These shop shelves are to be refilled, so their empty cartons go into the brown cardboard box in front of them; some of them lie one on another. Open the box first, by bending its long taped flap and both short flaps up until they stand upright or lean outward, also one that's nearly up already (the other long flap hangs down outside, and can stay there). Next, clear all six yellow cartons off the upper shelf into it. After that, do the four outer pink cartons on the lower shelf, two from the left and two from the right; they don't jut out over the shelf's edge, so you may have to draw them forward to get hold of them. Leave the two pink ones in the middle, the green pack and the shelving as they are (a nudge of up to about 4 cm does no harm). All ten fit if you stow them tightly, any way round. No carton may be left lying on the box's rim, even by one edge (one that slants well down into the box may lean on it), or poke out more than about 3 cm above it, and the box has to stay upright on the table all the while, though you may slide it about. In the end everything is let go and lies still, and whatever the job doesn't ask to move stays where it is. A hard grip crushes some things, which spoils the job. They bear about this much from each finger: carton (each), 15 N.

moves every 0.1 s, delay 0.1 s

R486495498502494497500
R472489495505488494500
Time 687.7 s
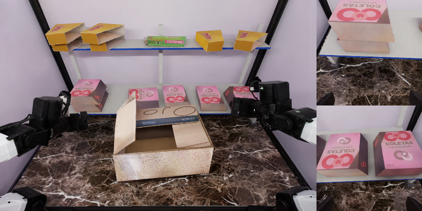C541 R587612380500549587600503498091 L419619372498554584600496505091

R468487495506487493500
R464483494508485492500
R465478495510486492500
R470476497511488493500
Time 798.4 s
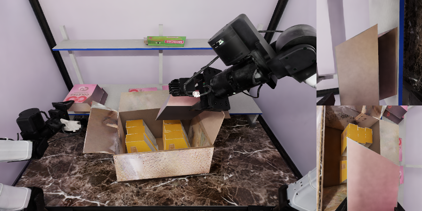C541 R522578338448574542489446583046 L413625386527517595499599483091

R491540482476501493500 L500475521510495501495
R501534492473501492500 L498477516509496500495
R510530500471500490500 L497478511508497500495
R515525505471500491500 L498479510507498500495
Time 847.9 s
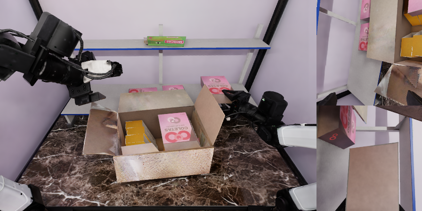C541 R569608391445506584495400503046 L459572358529567568520566427085

R503471502493498501500 L472501505502504508506
R501474500491498501500 L472501507502504508506
R500468500491498501500 L465501510502503508500
R501472500493499501500 L476503507501503507500
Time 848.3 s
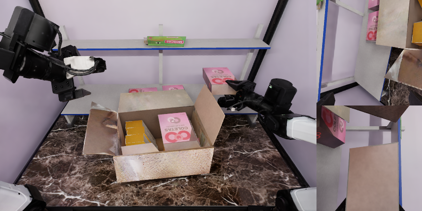C541 R570596392445506583495400504046 L447569361524564573520570431091

R497471498492499502500 L491505503500505506500
R492475496490499502500 L505508501498507505500
R489469495489499502500 L508511502497506505500
R490474495492499502500 L508512503497505504500
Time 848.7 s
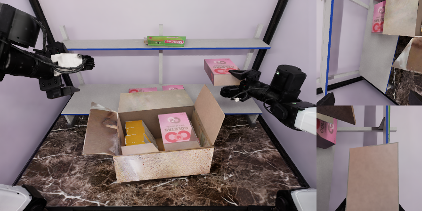C541 R569585391444508582495400506046 L441567362522562575519573434091

R485476493491500502500 L508511503497505504500
R480482491489500501500 L507511503497504504500
R472479490488500501500 L506509503498503503500
R480483493491501501500 L503506502
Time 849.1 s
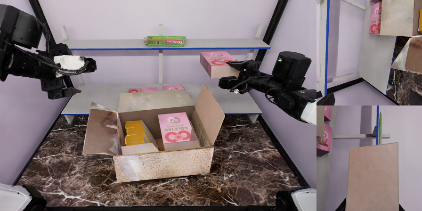C541 R562575387441510580495400508046 L442569362523564573515572432091

R480490494490503501500 L501503501
R476498493489503500500
R468495490488503500500
R474494494491502501500
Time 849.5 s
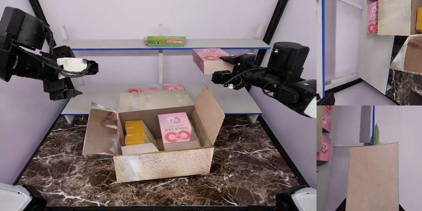C541 R553569383439513579495401513046 L442570362523565572513571431091

R477499495490504500500
R475505495489504500500
R467504491489504499500
R473502493491502500500
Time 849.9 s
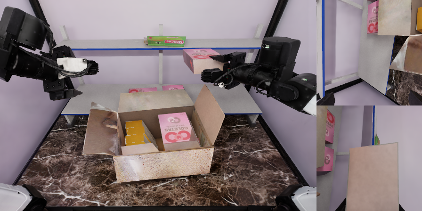C541 R543567378438517577495402518046 L442570363523565572513571431091

R476503493492504500500
R476506492491505500500
R468507488491504500500
R472505490492503500500
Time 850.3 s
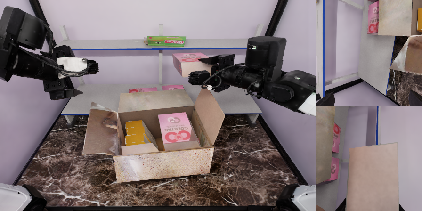C541 R533568373437521575494403523046 L442570363523565572513572432091

R475508492493504500500
R476509491493505500500
R469510486492504501500
R474507489493503501500
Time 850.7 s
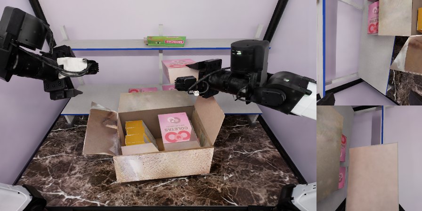C541 R525570368437525574493404527046 L442570363523565572513572432091

R475509490493504501500
R476510490494505501500
R471511486494504501500
R474510487494503501500
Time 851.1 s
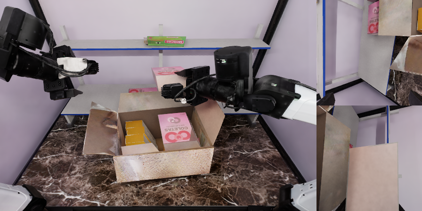C541 R514574361436529571493405532046 L442570363523565572513572432091

R479508492495504501500
R485506496496505501500
R485505495496504501500
R485505494496503501500
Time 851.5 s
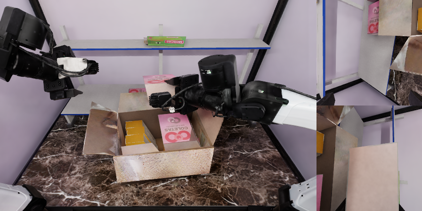C541 R507577356436531570492407535046 L442570363523565572513572432091

R487504496497503501500
R489503498497503501500
R490502499497503501500
R490501500497503501500
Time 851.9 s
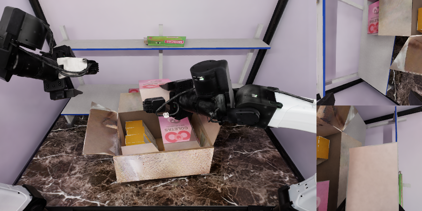C541 R504579353436533570492407536046 L442570363523565572513572432091

R490501499498503501500
R490502499498503501500
R493502500498503501500
R494501502498503501500
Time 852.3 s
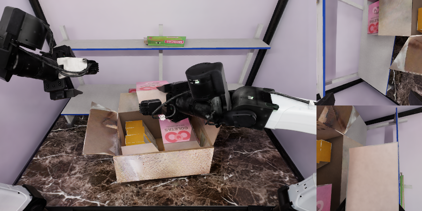C541 R502580351436533569492408537046 L442570363523565572513572432091

R496499504498503501500
R496499504498503501500
R496499504
R496499503
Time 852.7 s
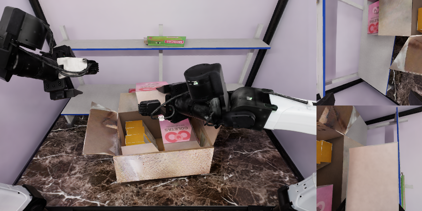C541 R501580352437533570493408538046 L442570363523565572513572432091

R497500502
hold
hold
hold
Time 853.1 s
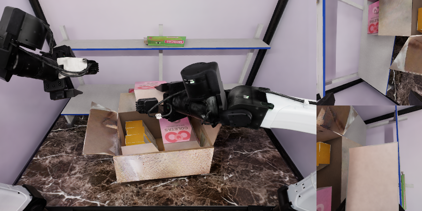C541 R500580352438534571495408539046 L442570363523565572513572432091

hold
hold
hold
hold
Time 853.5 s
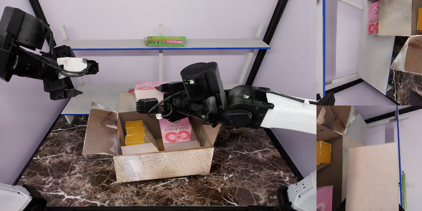C541 R501580352438534571494408540046 L442570363523565572513572432091

R490506491500499500500
R480512481498498500500
R474516475498498500500
R471518473497499501500
R473516476497501502500
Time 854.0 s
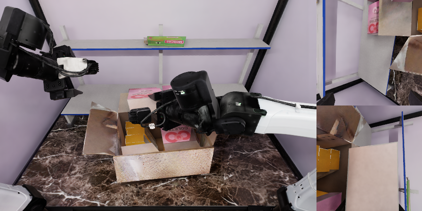C541 R494585346437537568491409541046 L442570363523565572513572432091

R475512479497502503500
R479515488495502504500
R484521497494503503500
R492524507493503503500
